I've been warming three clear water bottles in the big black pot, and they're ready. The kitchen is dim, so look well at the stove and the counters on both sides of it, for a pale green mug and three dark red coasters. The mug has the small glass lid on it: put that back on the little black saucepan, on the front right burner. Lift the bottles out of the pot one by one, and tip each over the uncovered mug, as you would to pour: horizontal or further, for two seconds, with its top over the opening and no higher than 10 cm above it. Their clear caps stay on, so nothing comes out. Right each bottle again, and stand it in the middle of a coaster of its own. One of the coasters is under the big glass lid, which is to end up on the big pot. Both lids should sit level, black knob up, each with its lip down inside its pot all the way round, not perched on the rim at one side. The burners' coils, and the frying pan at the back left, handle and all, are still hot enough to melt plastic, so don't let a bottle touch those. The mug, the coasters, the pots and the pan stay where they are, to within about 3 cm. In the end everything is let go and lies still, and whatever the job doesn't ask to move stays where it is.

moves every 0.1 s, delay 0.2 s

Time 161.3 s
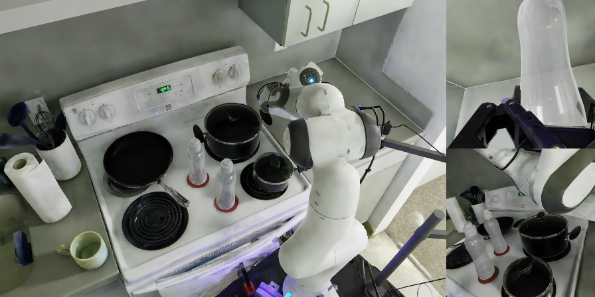C550 R574745537503572569400500504067e565658390

R542492508505516495490
R540490501506516496490
R538489494506516496490
R534487487506515497490
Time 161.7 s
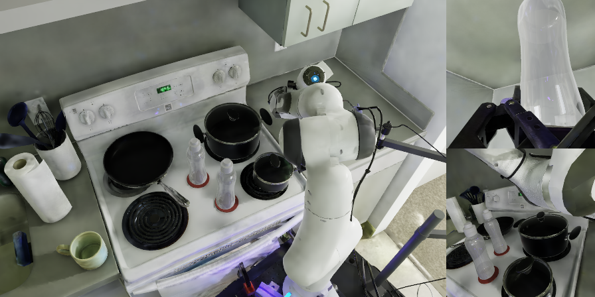C550 R590745536517572568403502522067e562658390

R530484483506514497490
R526482478506513498490
R523480475505513498490
R519478472505512498490
